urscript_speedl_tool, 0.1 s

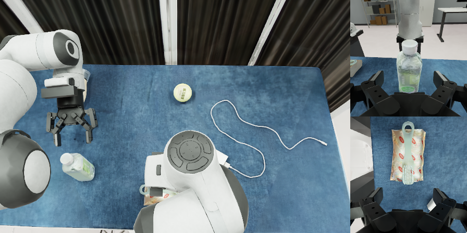R 14 695 101, 0 100 0, 2 0 100, 85. L -320 726 228, 9 34 -94, -100 4 -8, 85. Camera 843, -2 92 39, 100 2 0

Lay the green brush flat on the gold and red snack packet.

halt
